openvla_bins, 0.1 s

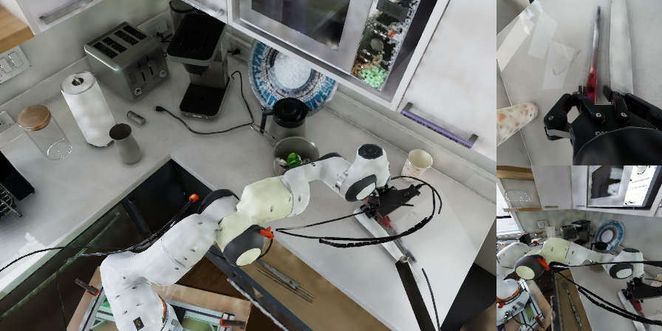R 477 170 1271, 36 62 69, -85 53 -3, 55. Camera 1176, 0 -57 -82

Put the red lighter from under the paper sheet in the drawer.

128 129 129 128 128 129 158
